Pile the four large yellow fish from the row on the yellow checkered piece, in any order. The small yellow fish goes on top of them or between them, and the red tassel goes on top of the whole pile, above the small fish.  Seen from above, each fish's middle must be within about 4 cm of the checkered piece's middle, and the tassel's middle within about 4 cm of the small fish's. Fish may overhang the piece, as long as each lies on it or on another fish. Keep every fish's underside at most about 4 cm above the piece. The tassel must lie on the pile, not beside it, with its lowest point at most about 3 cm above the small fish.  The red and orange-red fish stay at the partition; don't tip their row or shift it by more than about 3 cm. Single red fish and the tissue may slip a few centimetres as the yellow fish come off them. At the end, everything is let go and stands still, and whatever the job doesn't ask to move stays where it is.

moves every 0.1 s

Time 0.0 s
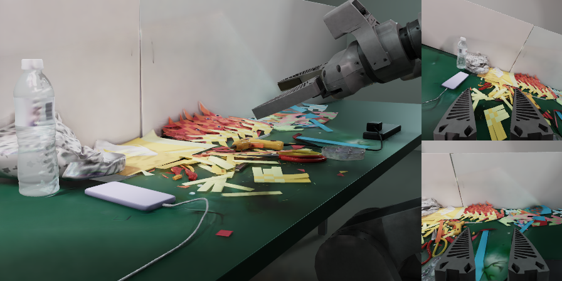C510 R594523567424539552556499583119e717480464 L524521461424538552544471585119e664478382

R488503503499494495500 L488501495496507500500
R477505506498487491500 L477502490492514499500
R467499509499484491500 L471497496492516500500e433551472
R465498510499485491500 L469494499493517501500e422539464
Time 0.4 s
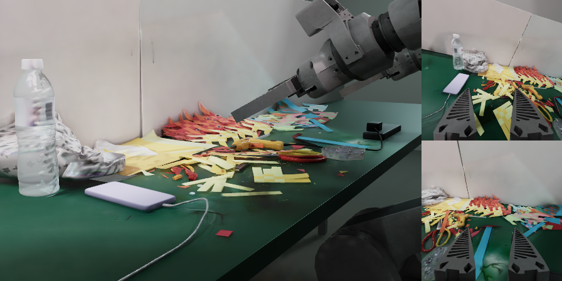C510 R587527569423552537541496591119e711499484 L516523455434546560557479579119e648490374

R465496510499485491500 L470498496491518501500
R465496511500484490500 L470498494491517500500
R467497513500484490500 L470499492491517500500
R470499516500485489500 L470500491490517500500e428467459
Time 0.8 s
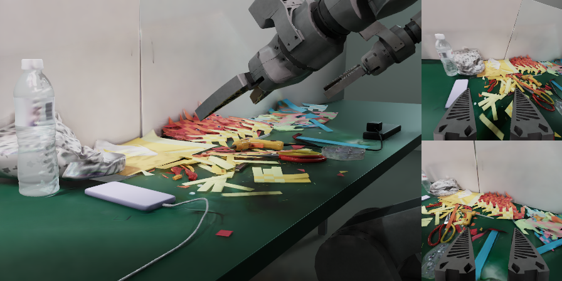C510 R575528570423561519520496598119e698511524 L504524451451554568575487565119e617491360

R470502517500484486500e487447636 L470501490490517500500e433455463
R467502522500482484500e475433633 L470500489490517501500
R465499526501481483500e467421621 L470501487489517501500
R467495533503483485500e463416598 L470501487489517500500
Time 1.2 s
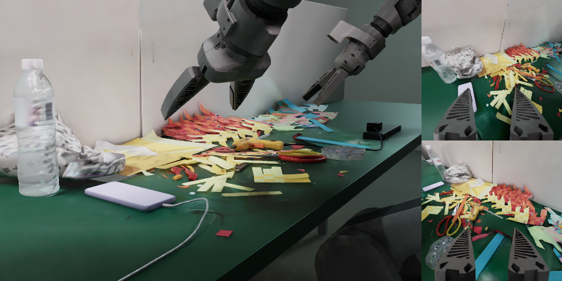C510 R564534569435576497494499600119e690494562 L492524447468564570588494546119e592473350

R469491532506485489500e463426569 L470502488489517500500
R469486526507486493500 L469502488490517500500
R467483518508485496495 L469500488490516501500
R464481510508484497495 L467498487490516501500
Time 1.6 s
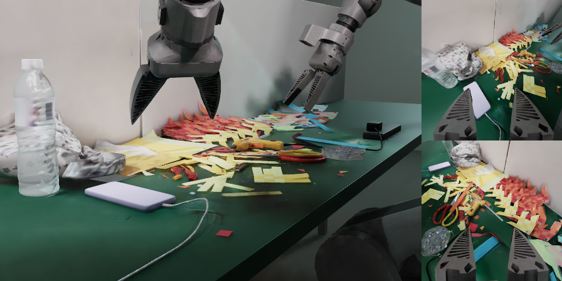C510 R556538573449585488471496596115e675475580 L482527442486574566597497525119e572457352

R465483502508484498493 L479497493494510501500
R467486497508484498495 L488492498498503503500
R469489493508483498493 L499498501
R469490492508483498495
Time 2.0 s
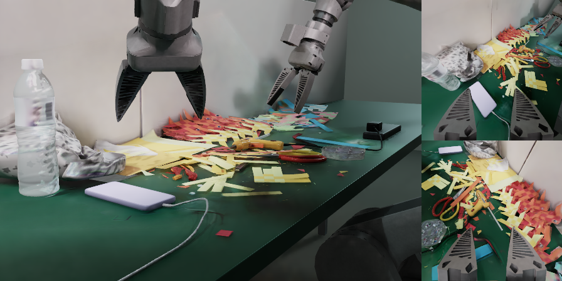C510 R547539571459590486448490585106e659471583 L478526441488576564598499519119e566451355

R470491491508483498493
R471493490508483498495
R472495489508483498493 Le499495500
R473496488508483498495 Le499495500
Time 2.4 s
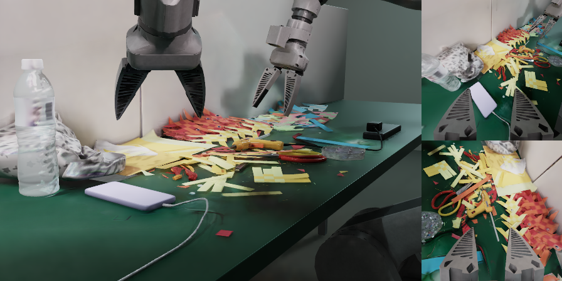C510 R539540567468594487429485569096e644467583 L478525441488576564598500519119e566450355

R474497488508483497493
R474498488508483497500
R474498488508482497493e463478493
R475500487508482496495e463476491
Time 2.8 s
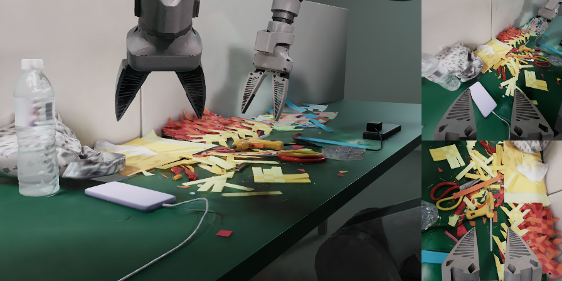C510 R531543563478597490413485547086e631461580 L478525440488576564598500519119e566450355

R472495488508483497493
R473497488508483497500
R476501488508483496493
R477503488509483496495e465481479
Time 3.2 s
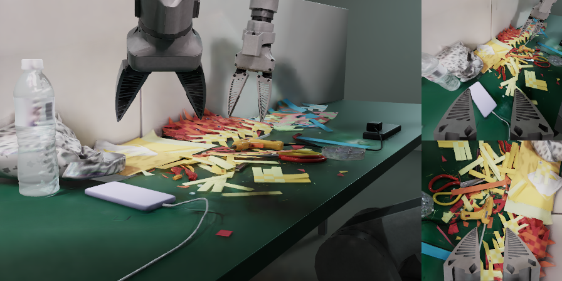C510 R523544559486599497404487524076e617456573 L478526441488576564598500519119e566450355

R478505488509482496491e467480477
R474499490509483497493
R484499492505490499500
R489504495506491499491
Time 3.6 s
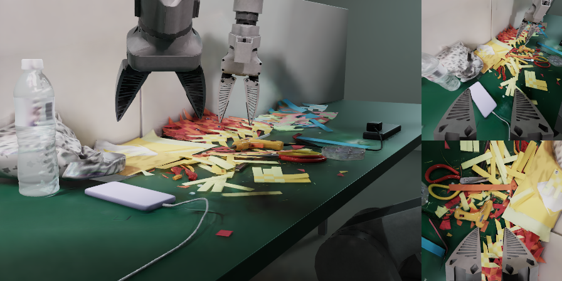C510 R515546556489599505401489504065e606452565 L478526441488576564598500519119e566450355

R490507499507490498491e483491482
R490506495506490497500e482489480
R488497497504494500500
R491500496503495500490
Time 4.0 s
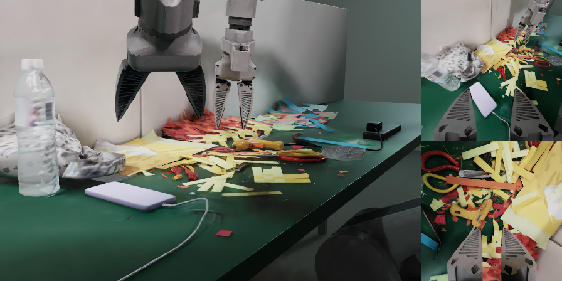C510 R512548555491599511401492493056e601450559 L478525441488576564598500519119e566450355

R494504499504495499490
R495505499504495499500e492494489
R498506498503495499500e493493491
R492498498503495500500
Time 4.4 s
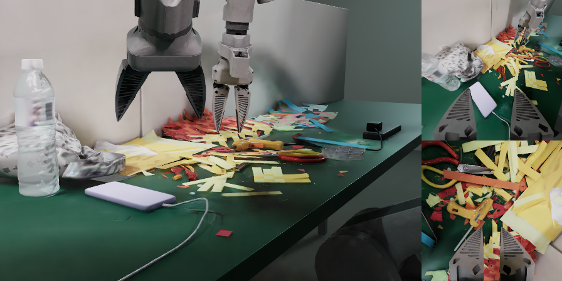C510 R511550555492599515401494486048e599449555 L478525441488576564598500519119e566450355

R494500498503496499500
R496503499503496499500
R499505499502497499500
R501503500e497495497
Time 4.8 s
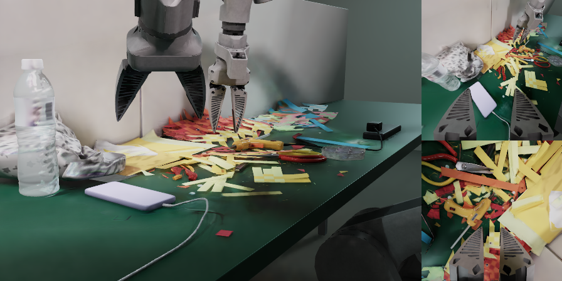C510 R510551555493598518402496482048e597449552 L478525441488576564598500519119e566450355

R501502500e498494498
R496496499
R498498499
hold
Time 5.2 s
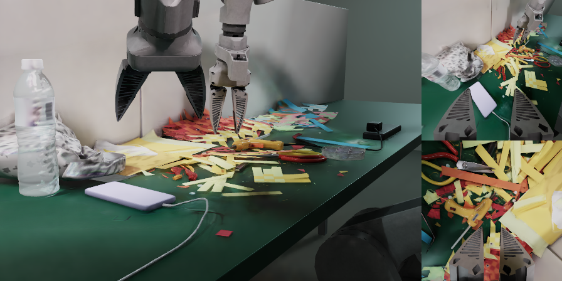C510 R510551555493598518402496482048e597448552 L478525441488576564598500519119e566450355

hold
R499501501500500501496
R499504501
R500505503501501500500
R500505503
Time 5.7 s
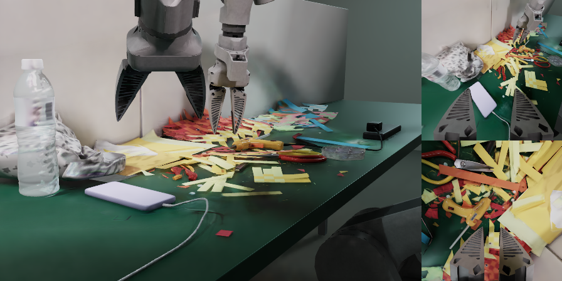C510 R509552555491598518402495482045e597448552 L478525441488576564598500519119e566450355

R501507501501501500495
R501508502501501500495e498498496
R501509502e497498495
R497502501
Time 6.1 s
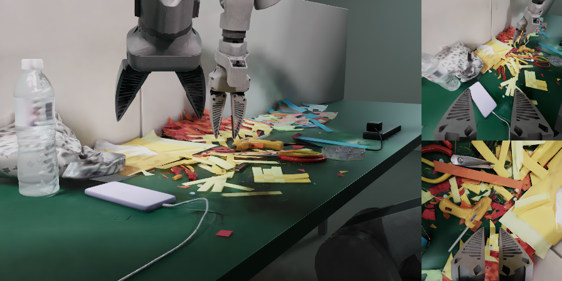C510 R509554556492598519402495483040e596449551 L478525441488576564598500519119e566450355

R498503501500501500495
R499505501500501500495
R502508499
R503507500
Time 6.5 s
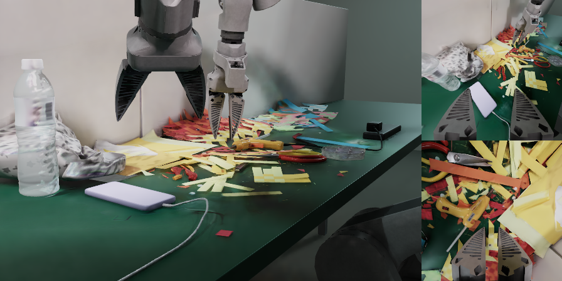C510 R508555557491598520402495483035e596450550 L478525441488576564598500519119e566450355

R502507500
R501507500
R501506500e498498496
R502506501e498497497
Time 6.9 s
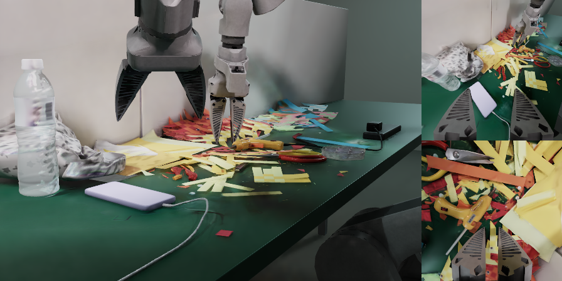C510 R509558557492598519401495484035e595450549 L478525441488576564598500519119e566450355

R497500499
R499502500
R501504500
R502505500
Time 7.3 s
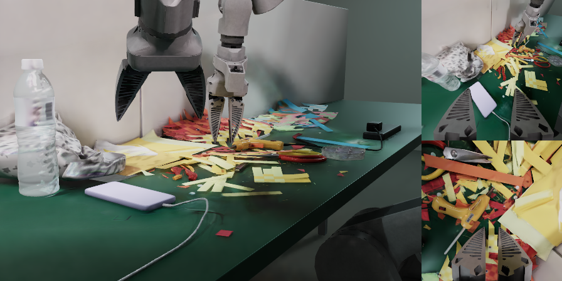C510 R508558557491598520402495483035e595450549 L478525441488576564598500519119e566450355

R502505500
R501505500
R501505499
R502505499
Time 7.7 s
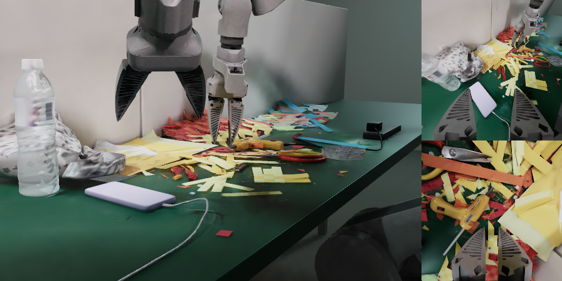C510 R508558557491598519402494484035e595451548 L478525441488576564598500519119e566450355

R502505500
R502505501
R502505501
R502505501
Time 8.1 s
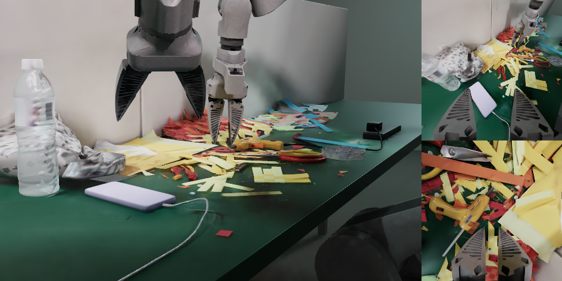C510 R508559557491598519401495484035e595451548 L478525441488576564598500519119e566450355

R502505501
R502505501
R500500500
hold
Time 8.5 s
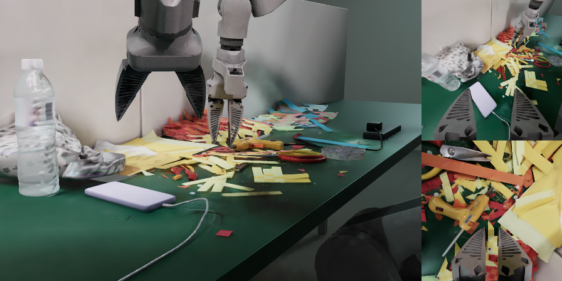C510 R507559557491598519402494484035e595452548 L478525441488576564598500519119e566450355

hold
R502502500
R502502500
R502503500
R501502500500500500466
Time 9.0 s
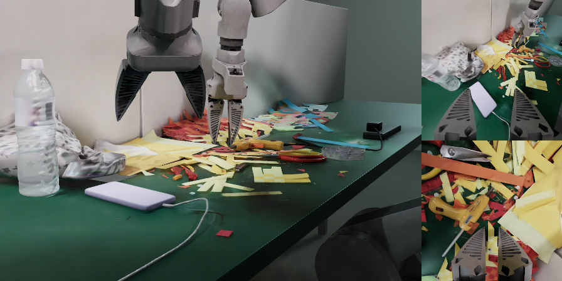C510 R508559557492598519402495483025e595452548 L478525441488576564598500519119e566450355

R501501501500500500466
R500501501500500500486
R499500502500501500486
R500500501500500500486
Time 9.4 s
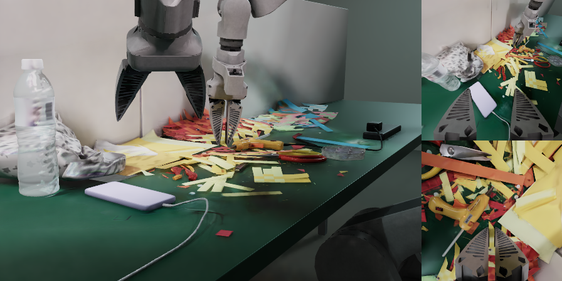C510 R508559557492598519401495484015e595452548 L478525441488576564598500519119e566450355

R502499501
R504497504
R505492506
R504486507
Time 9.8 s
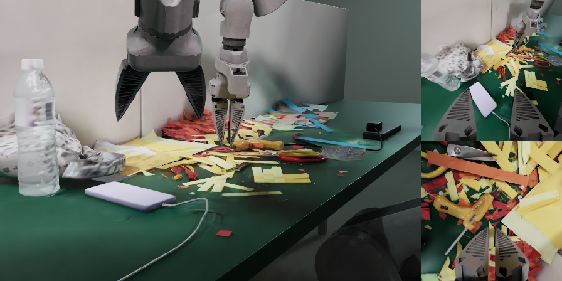C510 R510558558492598519402496482015e596449550 L478525441488576564598500519119e566450355

R501479504
R499476503
R498483502
R498491500
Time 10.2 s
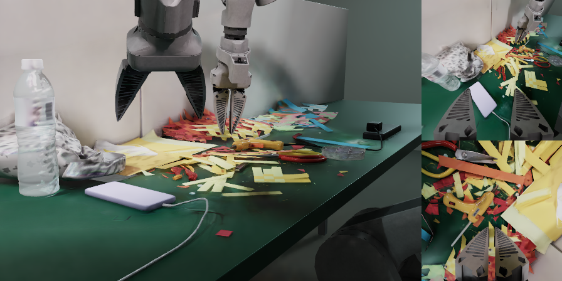C510 R510553560492598520402496482015e597444553 L478525441488576564598500519119e566450355

R499496499
R498497499
R498497499
R498497499
R498498499
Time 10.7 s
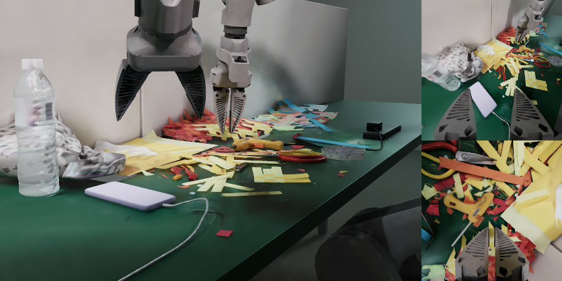C510 R510552559492598519402495483015e597444553 L478525441488576564598500519119e566450355

hold
hold
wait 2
R506489484
R512479469498501500490
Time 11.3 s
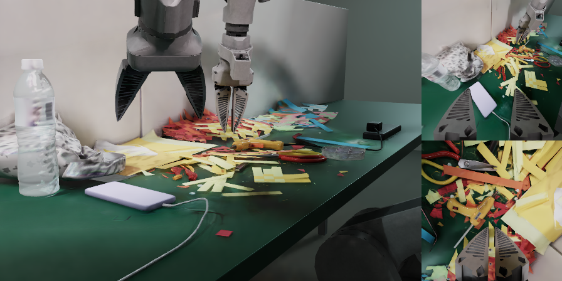C510 R512550554493598518401496484015e597441553 L478525441488576564598500519119e566450355

R512482466
R511492470499500500490
R512498468
R507499478
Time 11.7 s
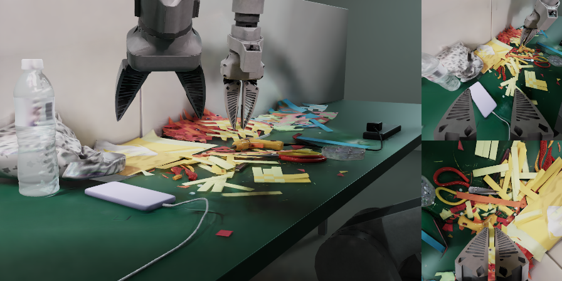C510 R517547541493598516401496484015e597434554 L478525441488576564598500519119e566450355

R507499477499499500490
R510500471
R512500467498500500490
R508500478
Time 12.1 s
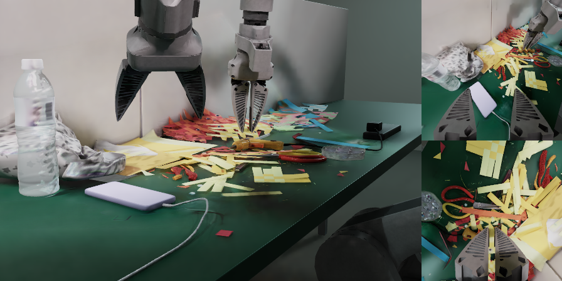C510 R521547530494599514401496485015e596432552 L478525441488576564598500519119e566450355

R507499478
R510499471499499500490
R512500466498499500490
R508500478
